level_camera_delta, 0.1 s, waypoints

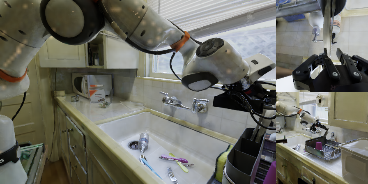R 462 137 480, 79 54 27, -40 12 91, 29. Camera 556, 0 19 98, 100 -1 0

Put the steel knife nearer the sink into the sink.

R510507503498499501500
